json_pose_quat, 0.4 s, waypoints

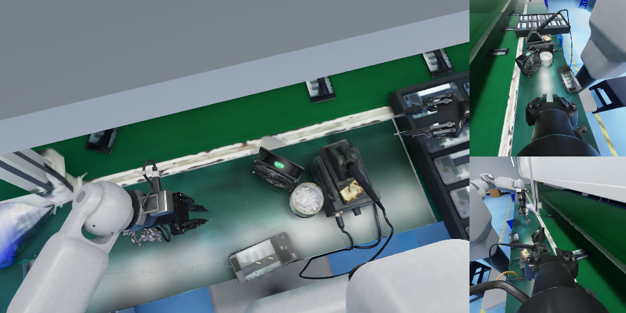R 361 -298 242, 24 77 -59, 95 -30 0, 40. L 296 163 110, -7 -57 -82, -99 12 0, 19. Camera 135 136 1042, 29 -8 -95, -26 -97 0
{"right": {"position": [0.361, -0.298, 0.242], "rotation": [0.268, -0.719, -0.527, -0.366], "gripper": 0.040}, "left": {"position": [0.296, 0.163, 0.110], "rotation": [0.225, 0.630, -0.715, 0.201], "gripper": 0.019}}

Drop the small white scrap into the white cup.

{"done": true}
